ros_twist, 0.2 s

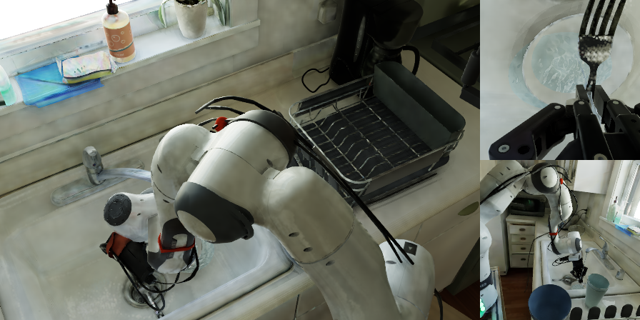R 573 -30 -96, 7 -41 -91, 99 -8 12, 13. Camera -56 425 1071, 44 -51 -74, -76 -65 0

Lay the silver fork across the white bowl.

twist: {linear: {x: 0.002, y: -0.002, z: -0.001}, angular: {x: 0.00, y: 0.00, z: 0.00}}
gripper: {position: 0.000}
